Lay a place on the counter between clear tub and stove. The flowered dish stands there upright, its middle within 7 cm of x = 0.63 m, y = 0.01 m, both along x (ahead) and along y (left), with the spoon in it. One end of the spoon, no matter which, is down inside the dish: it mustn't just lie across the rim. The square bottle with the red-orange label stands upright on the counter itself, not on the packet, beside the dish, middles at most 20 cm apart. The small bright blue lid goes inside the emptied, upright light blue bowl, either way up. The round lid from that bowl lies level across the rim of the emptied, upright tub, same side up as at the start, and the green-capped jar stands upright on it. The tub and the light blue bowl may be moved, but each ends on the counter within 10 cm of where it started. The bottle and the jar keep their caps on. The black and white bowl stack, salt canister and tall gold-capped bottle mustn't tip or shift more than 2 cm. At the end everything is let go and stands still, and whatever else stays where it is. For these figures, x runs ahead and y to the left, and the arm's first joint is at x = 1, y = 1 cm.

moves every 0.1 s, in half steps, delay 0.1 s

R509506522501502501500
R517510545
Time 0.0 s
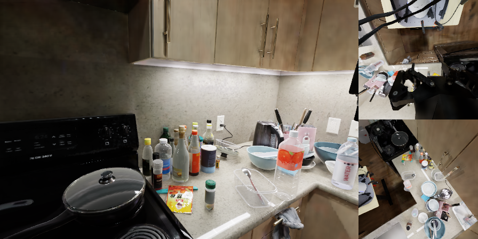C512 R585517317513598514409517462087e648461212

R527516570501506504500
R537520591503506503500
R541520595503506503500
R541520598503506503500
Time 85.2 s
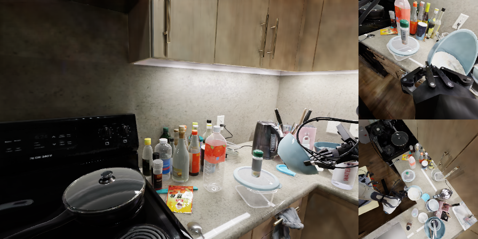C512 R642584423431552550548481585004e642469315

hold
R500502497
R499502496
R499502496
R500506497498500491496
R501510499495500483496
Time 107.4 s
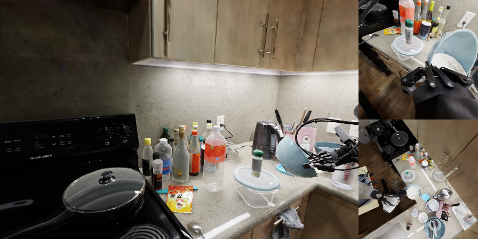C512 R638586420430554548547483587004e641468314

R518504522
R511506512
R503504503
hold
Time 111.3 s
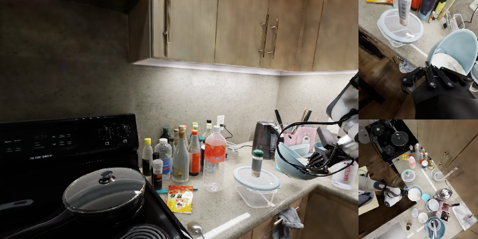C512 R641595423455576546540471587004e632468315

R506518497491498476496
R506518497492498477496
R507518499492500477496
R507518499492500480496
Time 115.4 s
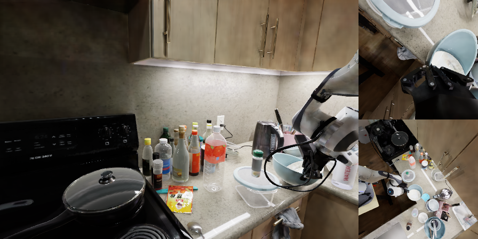C512 R642604423488592537527467590004e619471318

R500504497497500494496
R500506497497500494496
R503508497496502493496
R503510497498502491496
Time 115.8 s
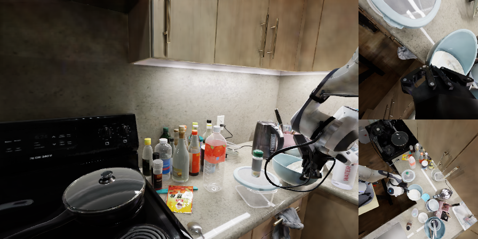C512 R642603423489593536526468591004e618471318

R504512499498500491496
R504512499498500491496
R506512500498500491496
R507512502499502493496
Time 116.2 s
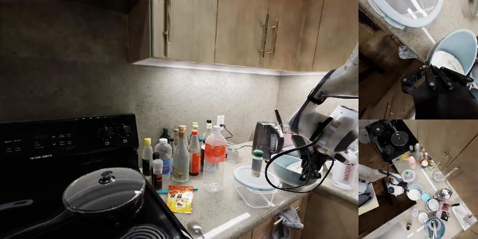C512 R641604423492594534525469591004e616472318

R507512502499502493496
R508512503500502492496
R507510505500500492496
R505508506500500492496
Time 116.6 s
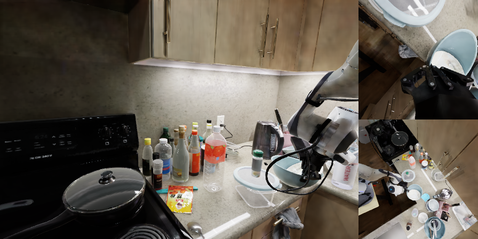C512 R642605422494594533525469592004e615473318

R503506506499500493496
R504504507499500493496
R504504507499500493496
R504504507499500493496
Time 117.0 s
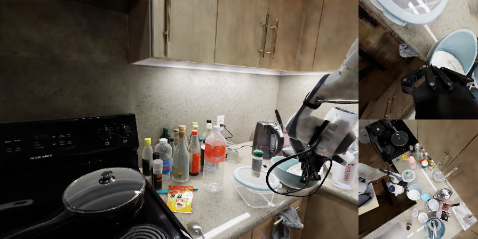C512 R642606422496595532524470592004e613473318

R504506507500500494496
R504506507
R505506509500500494496
R505504509500502494496
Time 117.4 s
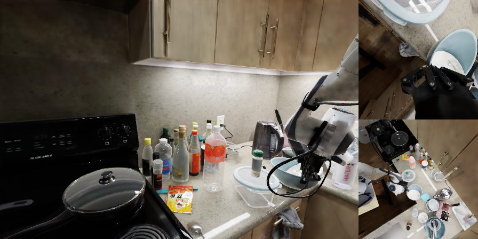C512 R642607421498595531523470593004e612474318

R504504510500502494496
R502504511
R502504511500500494496
R504504510
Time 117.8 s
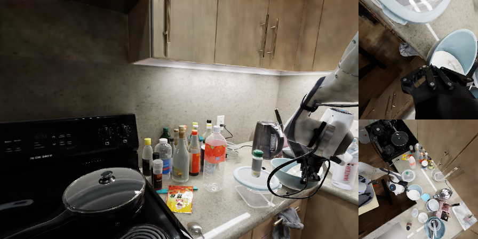C512 R642607421499595531523470593004e611475319

R505504509
R503504506
R503502503
hold
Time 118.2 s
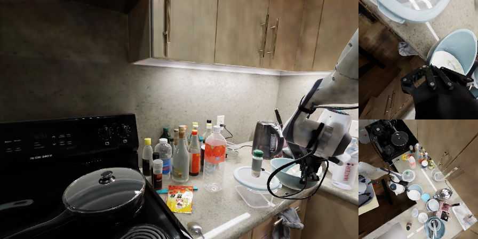C512 R643608423501595531523470593004e610476319

hold
hold
hold
R499500499499500501514
hold
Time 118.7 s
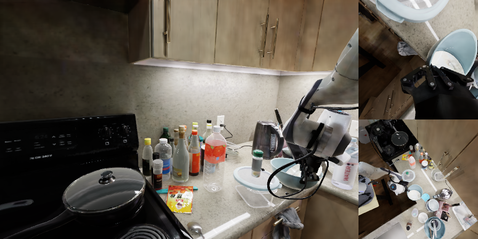C512 R643608423502595531523470593004e610476320

hold
R496504493499500501492
R495510488496500501488
R495510488496500501490
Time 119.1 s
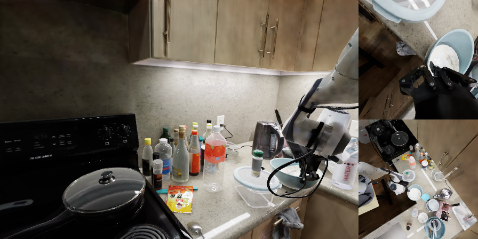C512 R643607424502595532523469592011e610476320

R496508487
R498508489
R499508490
R499506490
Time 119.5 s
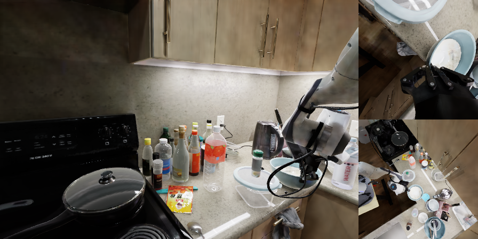C512 R643607424502595531523469592006e610476320

R499506493
R500504494
R499502496
R500502497500500500506
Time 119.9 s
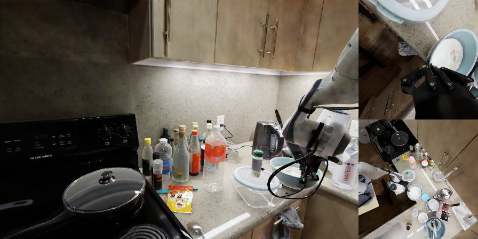C512 R643608423501595530523470593006e610476320

R499500499500500500506
R500500500500500500505
hold
hold
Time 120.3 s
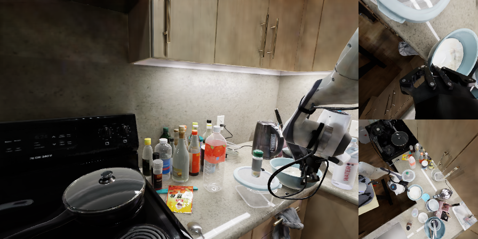C512 R643608422501595530523471593012e610476319

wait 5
R500498503500500500506
R500498503500500500506
R500498503500500500505
hold
hold
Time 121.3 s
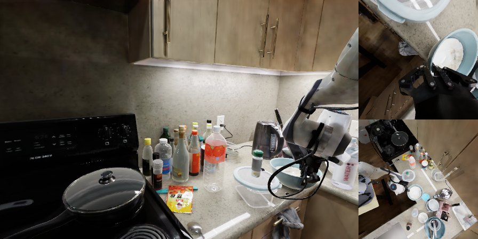C512 R643608422501595530523471593018e610476319

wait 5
R499500501501500501505
R499500501501500501505
R499500501501500501505
hold
hold
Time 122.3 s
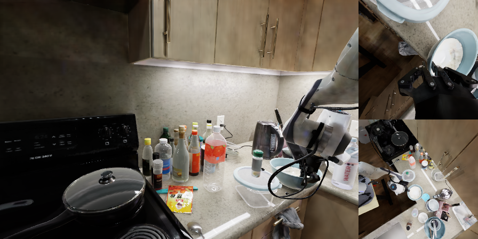C512 R643608422501595530523471593024e610476319

hold
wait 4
R500476494
R501454486
R505432482500492497500
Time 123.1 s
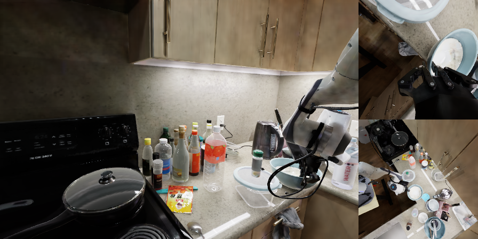C512 R643607423501595530523470593024e610475319

R510416475497484497500
R517424474493468495500
R524436478489456494500
R530452486489450491500
